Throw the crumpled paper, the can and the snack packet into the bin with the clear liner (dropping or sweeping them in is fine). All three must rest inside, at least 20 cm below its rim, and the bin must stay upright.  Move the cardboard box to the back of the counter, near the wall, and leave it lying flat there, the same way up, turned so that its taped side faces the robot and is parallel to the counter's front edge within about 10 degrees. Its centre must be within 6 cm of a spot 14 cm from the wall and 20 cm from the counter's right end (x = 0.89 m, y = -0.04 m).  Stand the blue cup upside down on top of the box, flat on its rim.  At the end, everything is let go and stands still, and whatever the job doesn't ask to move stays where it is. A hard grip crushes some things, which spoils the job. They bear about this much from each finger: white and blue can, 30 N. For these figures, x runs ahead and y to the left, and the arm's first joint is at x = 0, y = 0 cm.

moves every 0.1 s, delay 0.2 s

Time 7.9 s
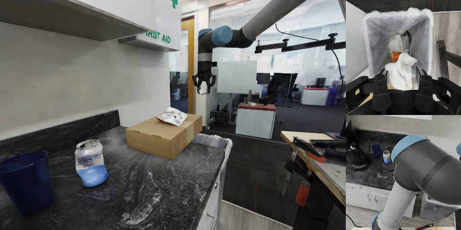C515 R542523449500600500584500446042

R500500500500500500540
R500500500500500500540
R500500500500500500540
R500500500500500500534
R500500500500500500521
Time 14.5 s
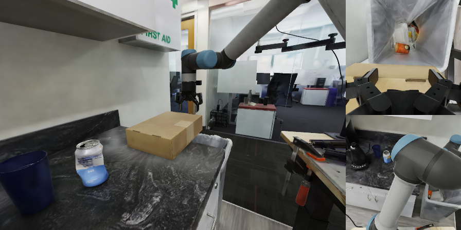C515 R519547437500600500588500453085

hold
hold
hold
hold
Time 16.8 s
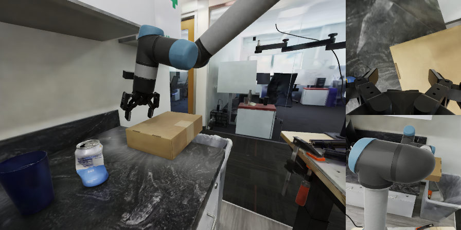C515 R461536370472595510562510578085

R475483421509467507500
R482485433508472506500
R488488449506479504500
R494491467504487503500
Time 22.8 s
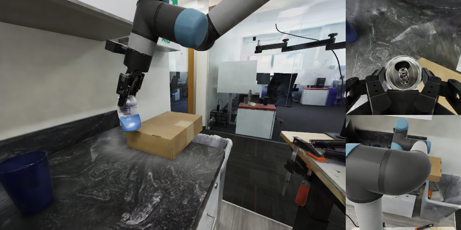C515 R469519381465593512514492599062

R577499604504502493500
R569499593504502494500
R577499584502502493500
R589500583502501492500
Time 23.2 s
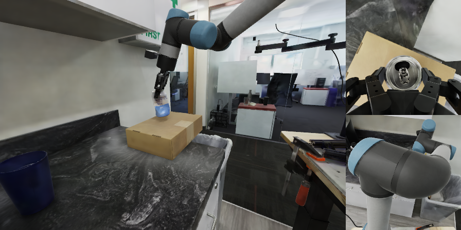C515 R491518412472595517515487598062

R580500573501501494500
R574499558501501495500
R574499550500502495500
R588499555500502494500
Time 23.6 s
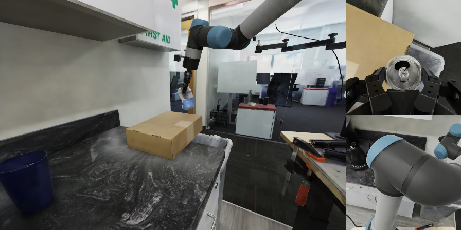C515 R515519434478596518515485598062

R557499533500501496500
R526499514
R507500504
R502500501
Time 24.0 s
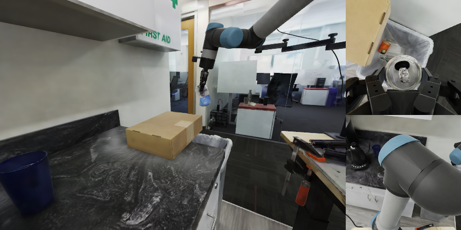C515 R539518449484597518515484598062

R501500501
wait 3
R501500501500500500523
R501500501500500500523
R500500501500500500521
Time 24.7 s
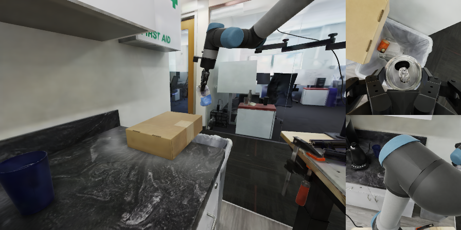C515 R539518449485597518515484598071

R500500500500500500507
hold
hold
hold
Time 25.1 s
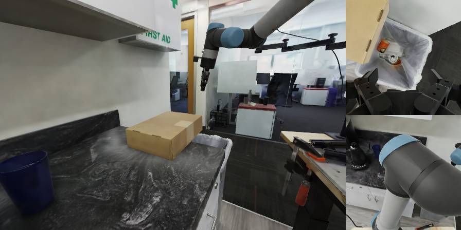C515 R539518449485597518515484597084

hold
hold
hold
hold
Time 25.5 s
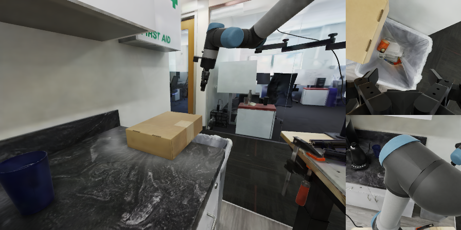C515 R539518449485597518515484597084

hold
hold
hold
hold
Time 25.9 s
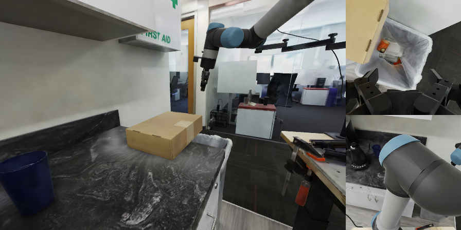C515 R539518449485597518515484597084

hold
R490529469494499496500
R479579409484498487500
R481573416485499488500
R489563421487499488500
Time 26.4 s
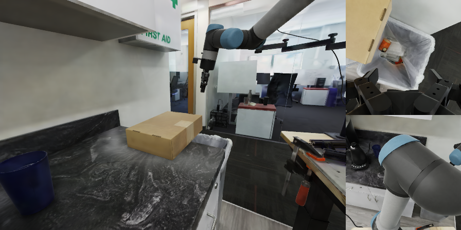C515 R536529438490599511514490599084

R497525468495500495500
R498520474496499496500
hold
hold
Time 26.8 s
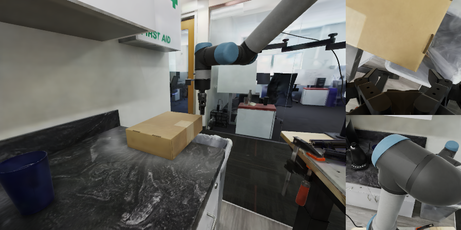C515 R533544418500600500512500599084

hold
hold
R499514500
R499538500
R500547499
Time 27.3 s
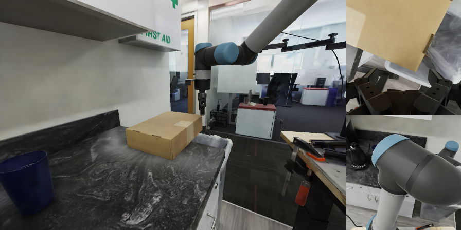C515 R533547418500600500512500599084

R500531499
R500510499
hold
hold
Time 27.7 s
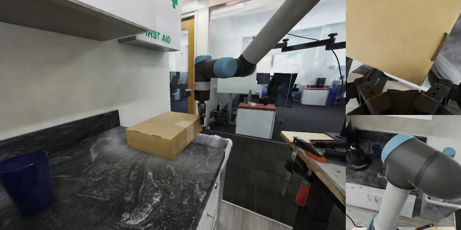C515 R533557418500600500512500599084

hold
R493500500500502500500
R472499501500504500500
R443498500500507500500
R415498495500508500500
R398499486500510500500
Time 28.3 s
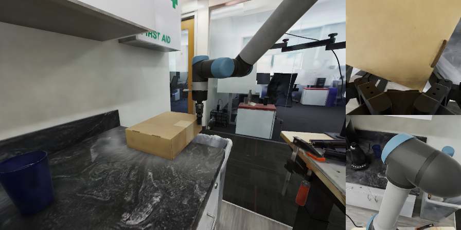C515 R524556418500600500516500599084

R389500475500511500500
R391501466500512500500
R401501460500511500500
R422502461500508500500
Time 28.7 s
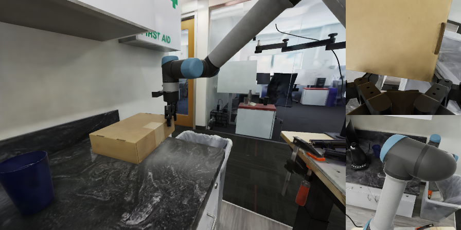C515 R482556409500600500531500595084

R450501472500505500500
R477501486
R494500496
hold
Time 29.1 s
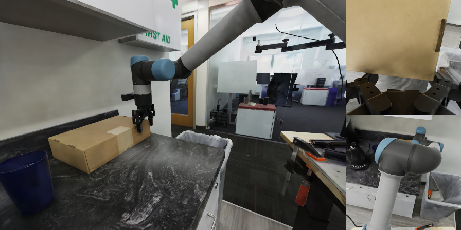C515 R465557400500600500537500593084

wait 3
R504488497
R509476494
R511469491499495506500
R510470491498490513500
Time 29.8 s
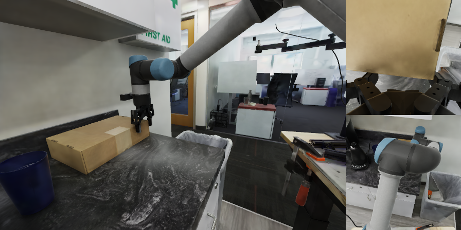C515 R467553398500600499537501593084

R509472490497487517500
R508471490497487517500
R507472488497486517500
R507472487497486518500
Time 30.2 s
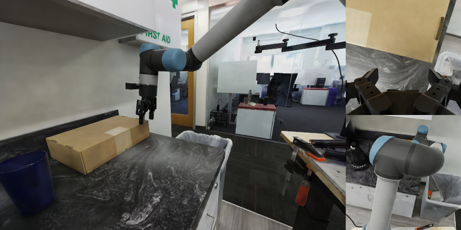C515 R470544394481598494521510597084

R507473486496486518500
R507473486496487517500
R507473485497486517500
R506474484497486517500
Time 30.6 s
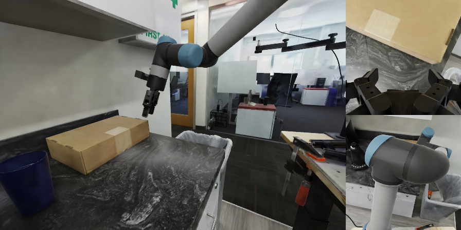C515 R472535388462591484501518598084

R506474484497486518500
R506474484497487518500
R506474483497487517500
R506474483497487517500
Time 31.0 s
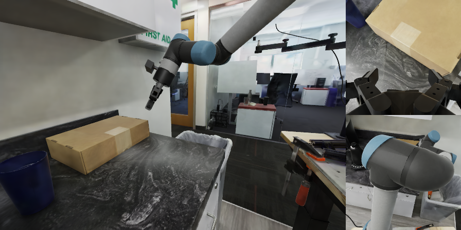C515 R474528383449582473482520596084

R506475483497486517500
R507475483497486518500
R507475483497486517500
R507474483497487517500
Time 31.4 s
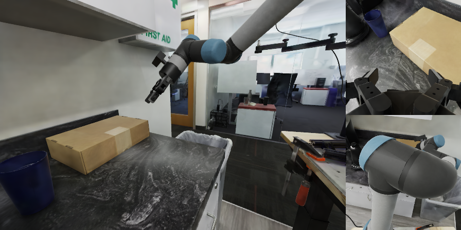C515 R475519376439568460461518590084

R507474483497487517500
R507475482497487518500
R507475483497486518500
R507475483497486517500
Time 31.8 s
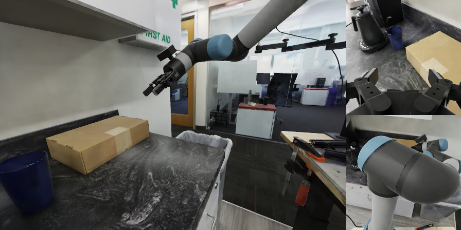C515 R478511370434552446443512582084

R506476485497488516500
R506478486498490514500
R503486493499494509500
R502492498500497504500
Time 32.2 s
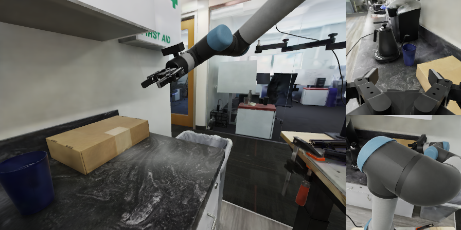C515 R480504363434536434430503571084

R500497502
R500497502
R500497502
R500498502
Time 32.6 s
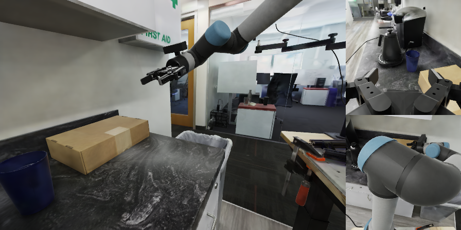C515 R480502362435534432428501569084

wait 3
R499499498
R494497492498500503500
R487495484495499506500
R480494476492499509500
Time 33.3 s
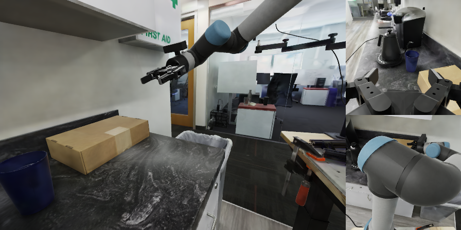C515 R479501362434531432428500569084

R475494469490499510500
R470494465488501512500
R466495463486502513500
R462497463485505513500
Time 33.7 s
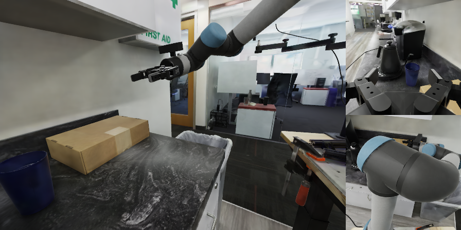C515 R470498351431513429428499569084

R460501464486508512500
R459506465486510510500
R459514468487513508500
R459523470489515504500
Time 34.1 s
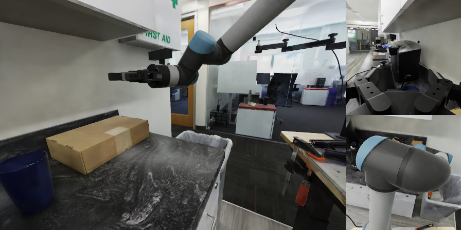C515 R457497340425492435435500576084

R462533473492518501500
R465541475494519498500
R470549476497519496500
R475556477500519492500
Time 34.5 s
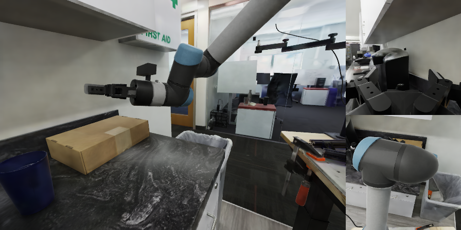C515 R441508330411483457455508589084

R482561477503518490500
R488562479505517488500
R494561480506514488500
R499558482507512487500
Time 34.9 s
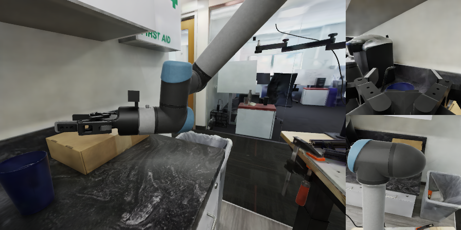C515 R435528322403495478478509597084

R503552484507510488500
R505543486507508489500
R505533489506505492500
R504522492504503495500
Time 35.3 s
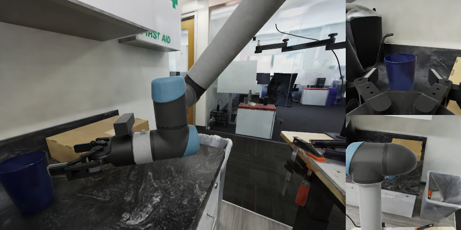C515 R436545318401511491491502600084

R503512496
R502506497
R501504498
R501504497
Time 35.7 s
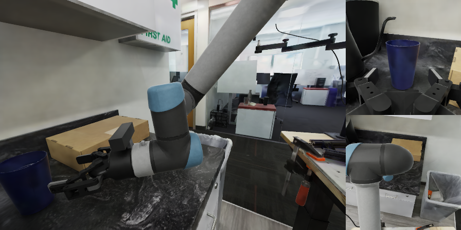C515 R436548317401513493493500600084

R501504498
R501503498
R501502499
hold
hold
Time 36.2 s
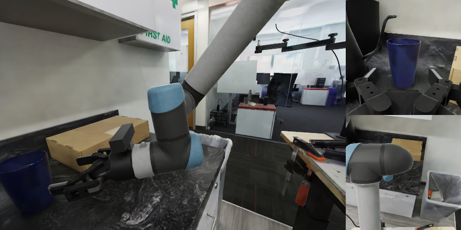C515 R437549316401514493493500600084

hold
R493501500
R475504500
R455508498
R443511496
R446511494
R461508495
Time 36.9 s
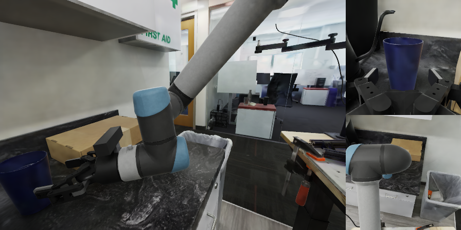C515 R424552316401514493493500600084

R482503498
R495500500
hold
hold
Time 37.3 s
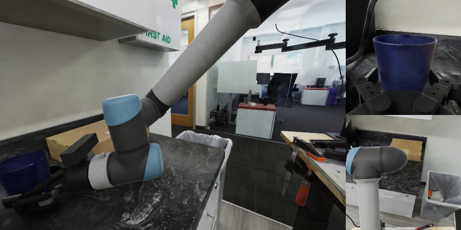C515 R414554314401514493493500600084

hold
R499499500500500500460
R499499500500500500460
R499499500500500500460
R500499500500500500460
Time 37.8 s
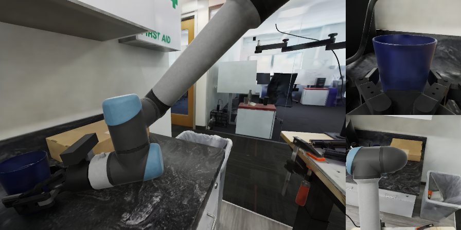C515 R414554314401514493493500600070

R505489505500500500460
R509479510500500500460
R516462518
R520453523
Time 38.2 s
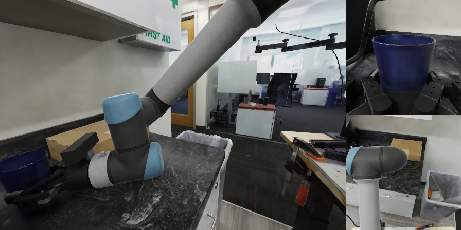C515 R415551316401514493493500600070

R520450526492501500490
R516454525485502499490
R512457525479503499490
R511457526479503499490
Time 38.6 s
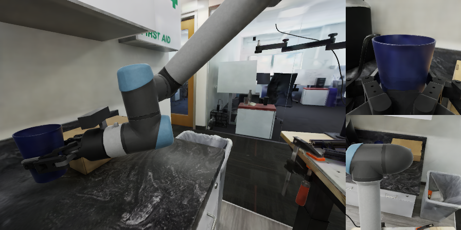C515 R422534325401514493494512599070

R510457528479503499490
R509457528480503499490
R508458527481503499490
R507459525481503499490
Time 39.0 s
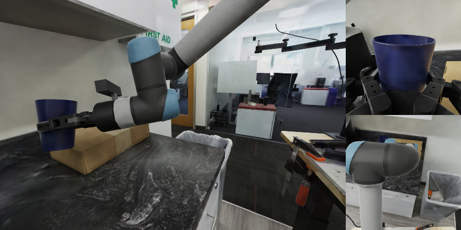C515 R425521334401515493498535594070

R505473516465505498490
R502485508448507497490
R500495501436509496490
R500496501436509496490
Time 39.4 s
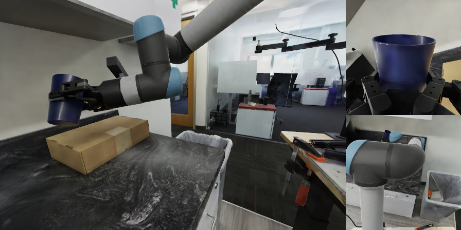C515 R427512340401515493505570571070

R501497501436510496490
R501497501436510496490
R501497501436509496490
R500497500436509496490
